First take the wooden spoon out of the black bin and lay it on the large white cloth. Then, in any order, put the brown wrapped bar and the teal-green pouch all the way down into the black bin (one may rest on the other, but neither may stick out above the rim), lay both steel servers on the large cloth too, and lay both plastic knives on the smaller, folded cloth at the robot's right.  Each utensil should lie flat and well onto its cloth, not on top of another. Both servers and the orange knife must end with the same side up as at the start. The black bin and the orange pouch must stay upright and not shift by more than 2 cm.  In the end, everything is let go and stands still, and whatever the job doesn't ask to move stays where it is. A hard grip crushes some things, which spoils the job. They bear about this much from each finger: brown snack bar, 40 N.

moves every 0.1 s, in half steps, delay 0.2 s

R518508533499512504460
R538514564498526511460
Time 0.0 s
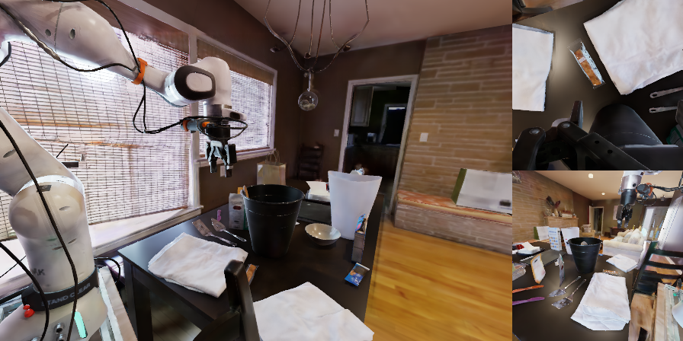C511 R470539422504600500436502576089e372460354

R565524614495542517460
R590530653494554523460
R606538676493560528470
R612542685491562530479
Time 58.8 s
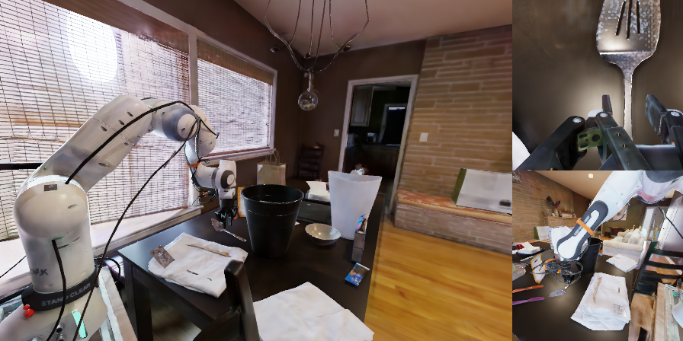C511 R464627508499600499568501573039e430493419

R509528505499494496500
R511520504501494496500
R511516502501494496500
R509514503501494496500
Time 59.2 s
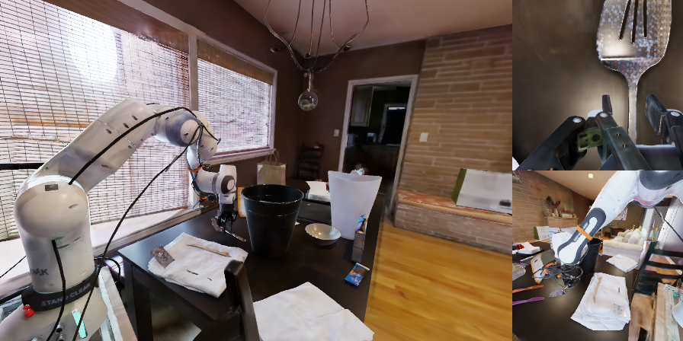C511 R464632508498600499568502573039e431496420

R508512501499494496500
R508510501499494496500
R508508501499494496461
R508506501499494496461
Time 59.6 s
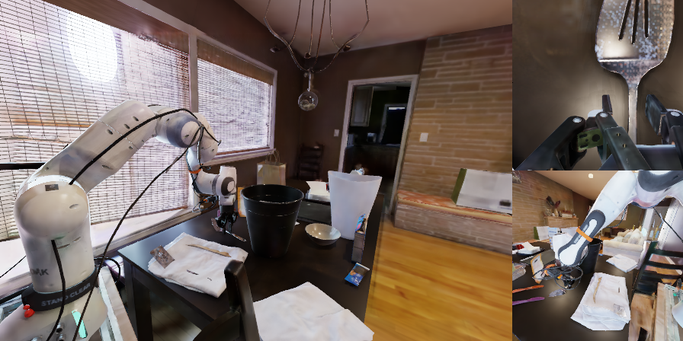C511 R464634508498600499568501573039e431497421

R508504501499494496463
R506506499499494496473
R504506499500496498482
R502506498500498498489
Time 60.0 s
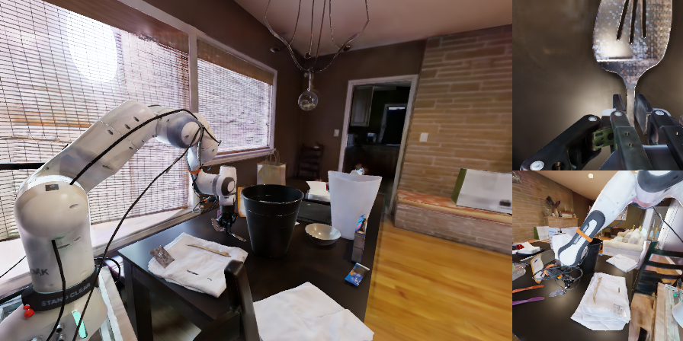C511 R465634509499600500567501574015e431497421

R502506498500498500489
R502506498500498500489
R502506498
R502506498
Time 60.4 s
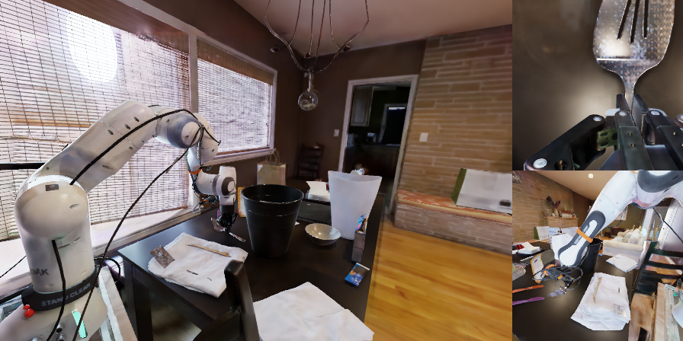C511 R465634509500600499566500575012e431497421

R502506498
R502506498
R502506498
R502506498
R502506498
R502506498
R502506498
R502506498
R502506498
R502506498
R502488498
R502472498
R496428478
R491384461
R477352415
R459336369
R440358320497492505490
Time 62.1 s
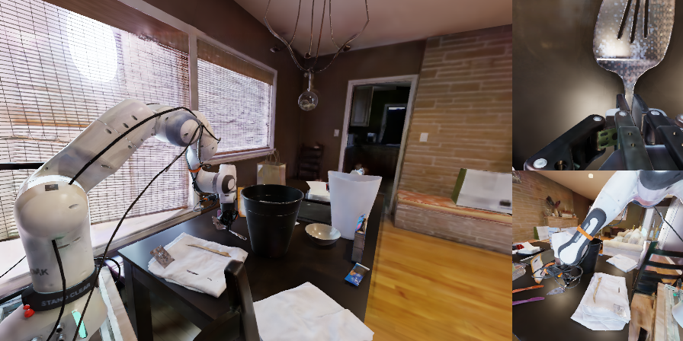C511 R466629509501600500566499575012e430494419

R428390287496486503490
R421430268496482503490
R418460265498480500490
R421490268500476500490
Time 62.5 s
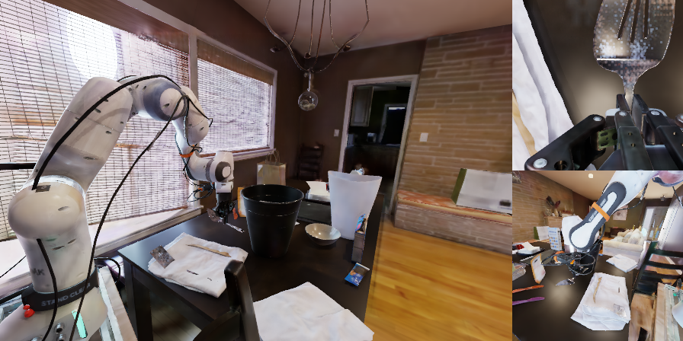C511 R462612491500600500563500578012e423477405

R424512274500472498490
R435542304502468498490
R444564333502466498490
R461568385502476498490
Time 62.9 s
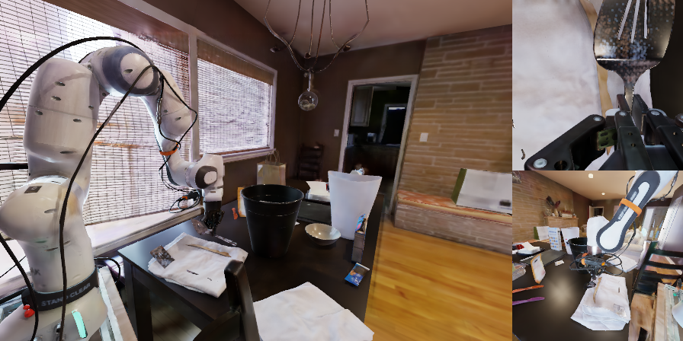C511 R453614461499600499551501586012e414466392

R477564427502486498490
R489550463502494498490
R496542487
R495524497
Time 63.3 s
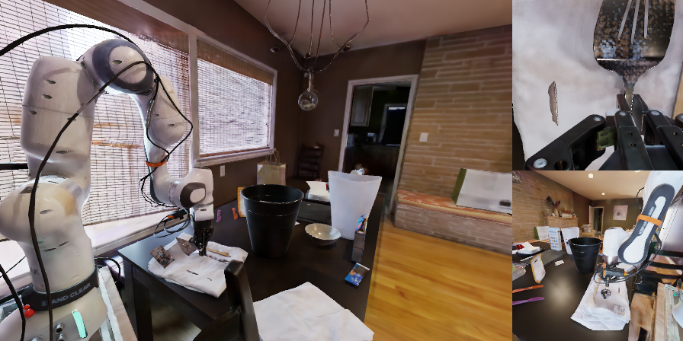C511 R448626443500600499539501592012e415466390

R496510503
R499498504
R501494504
R500494502
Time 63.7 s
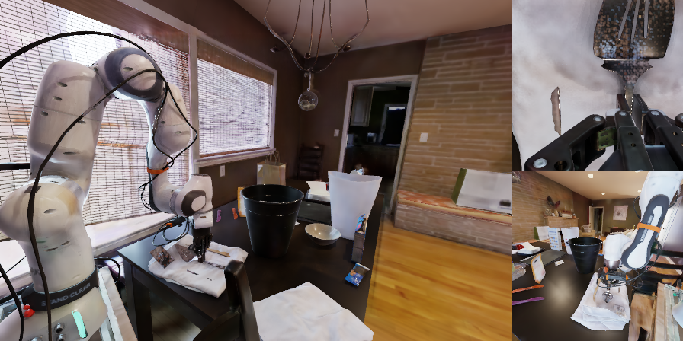C511 R447629442499600500538501592012e418468392

R500494500
R500496500
R500496498
R500496498
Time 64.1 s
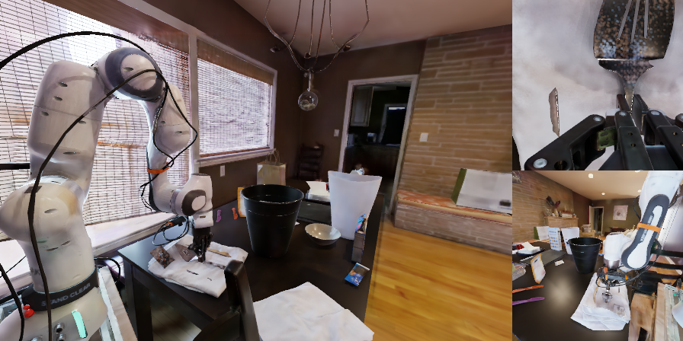C511 R447629443500600500539500592012e418468392

R500496498
R500496498
R500496498
R500496498
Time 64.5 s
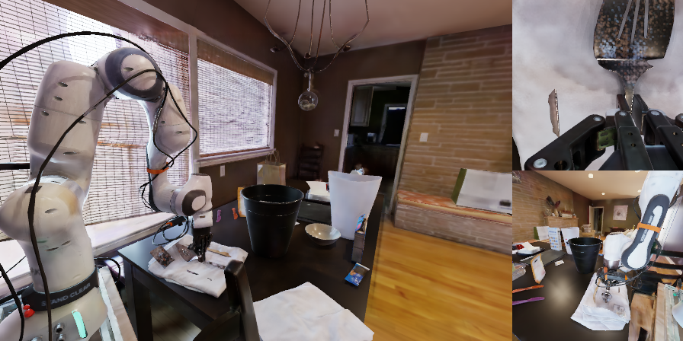C511 R447629443500600500540500592012e418468392

R500496498
R500496498
R500496498
R499496496
R499496496
R497498496
R497498496
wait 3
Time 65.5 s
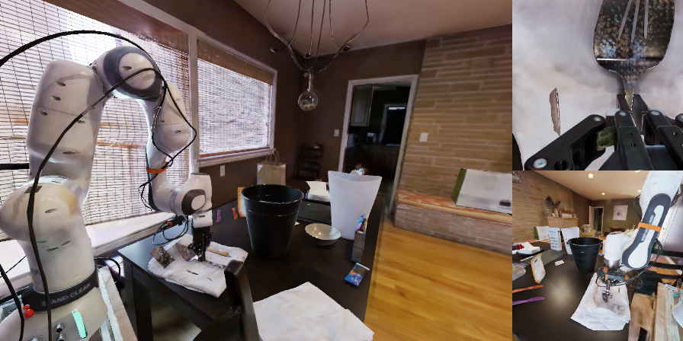C511 R447629443500600500540500592012e418468392

hold
hold
R500500500500500500524
R500500500500500500524
R500500500500500500524
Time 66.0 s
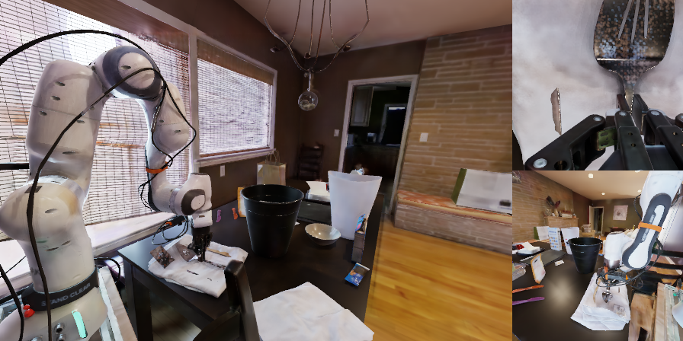C511 R447629442500600500540500592012e417468392

R500500500500500500515
R503466506500498500522
R506434511500496500515
R515410530500468498513
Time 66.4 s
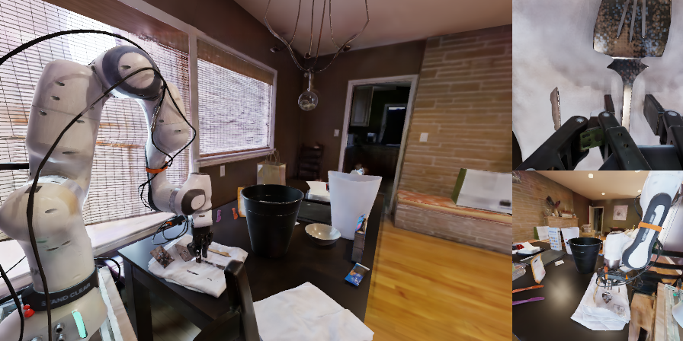C511 R447628443501600500540500592036e416467391

R525398540501440496500
R529412570501420494500
R527432597503410493500
R518460635503410495500
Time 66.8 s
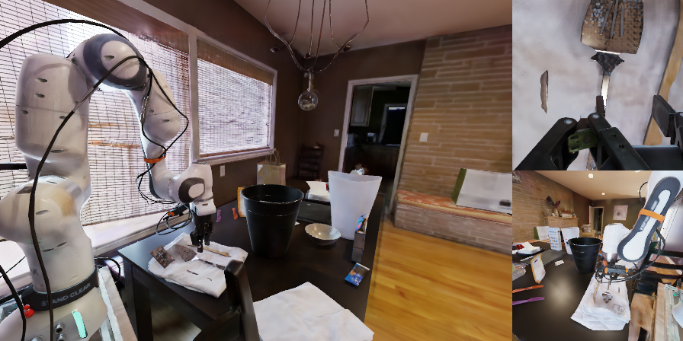C511 R449617448502600502525498597051e410464387

R510482663502412498500
R506500682502410500500
R503516692502406502500
R502526697500404502500
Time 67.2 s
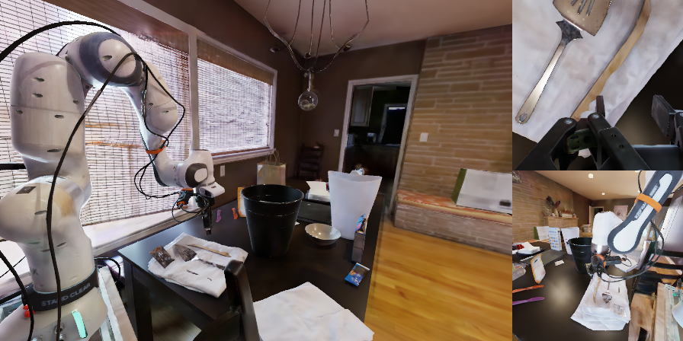C511 R451608465508600506480496598051e407464388

R506530696500402502500
R506532698502402502500
R509530700502402502500
R506538696502404500500e587618600
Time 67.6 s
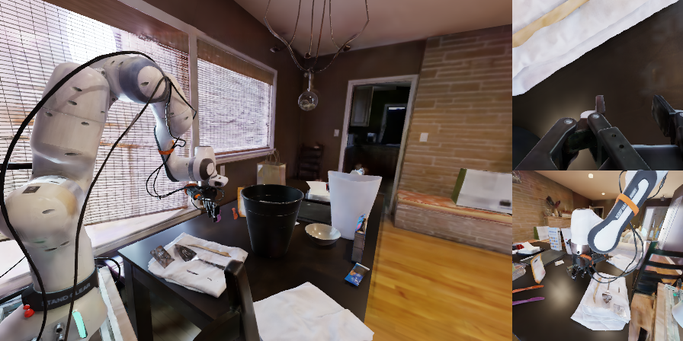C511 R450606491508599511437497578051e418471398

R504544694502404500500e577630604
R496562694502406500500
R491578692502410498500
R490592674502422500500
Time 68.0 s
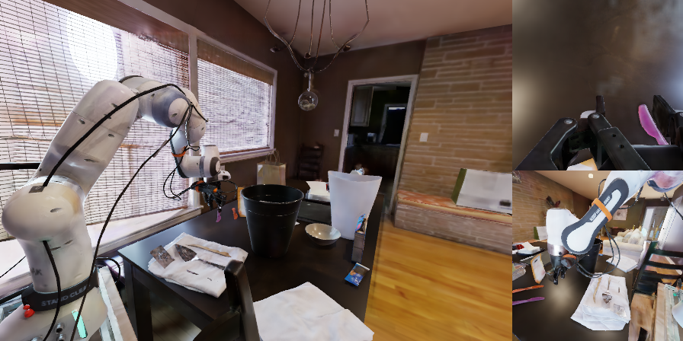C511 R449607518505599515408498539051e427483409

R491600656502432502500
R496590618500450502500
R505576588500462502500
R512554555498478502500
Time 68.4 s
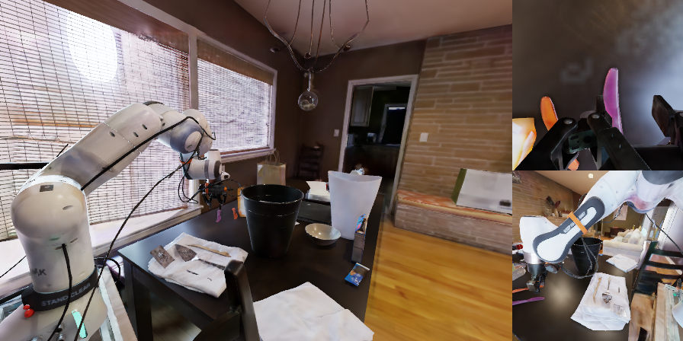C511 R445616542501598518400501497051e431501423

R516536532498488502500
R515526518498494502500
R514522510
R511522506
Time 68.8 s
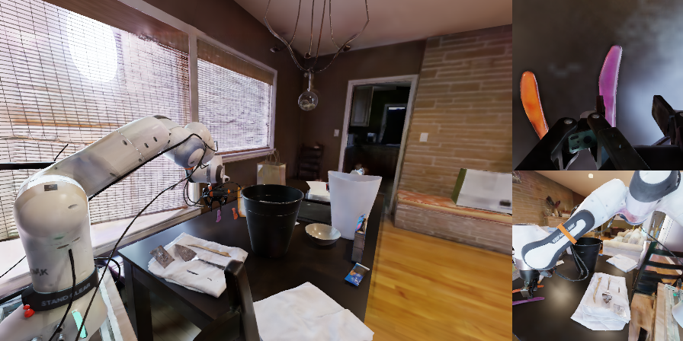C511 R445621548499598518401501490051e432510428

R509524505
R507522505
R503518506
R501510504
